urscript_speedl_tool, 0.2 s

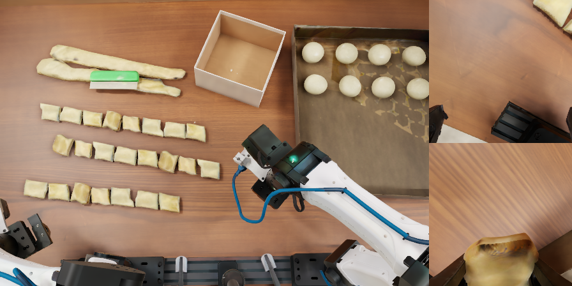R 126 822 147, -3 100 4, 65 -1 76, 44. L -406 791 22, -8 98 17, 86 -1 51, 94. Camera 919, -1 96 29, 100 1 0

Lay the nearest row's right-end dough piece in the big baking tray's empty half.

speedl(in_tool([-0.098, 0.107, -0.024, -0.02, -0.02, 0.39]), a=5) # right
rq_move(140) # right
speedl(in_tool([0.000, 0.000, 0.000, 0.00, 0.00, 0.00]), a=5) # left
rq_move(0) # left
